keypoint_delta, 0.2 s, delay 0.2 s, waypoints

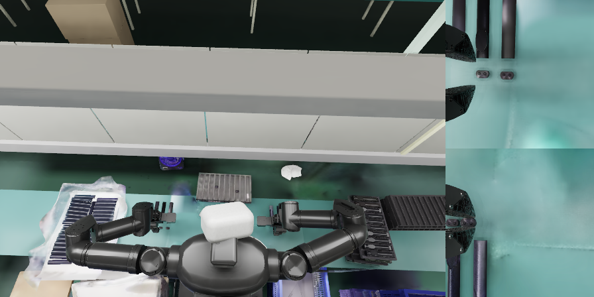R 312 1395 300, 0 100 0, 3 0 100, 11. L -356 1392 323, -1 100 0, -3 0 -100, 32. Camera 1436, 1 85 52, 100 -1 0

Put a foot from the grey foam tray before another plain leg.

R499500501502500510502500488 L488497527500501497502500506
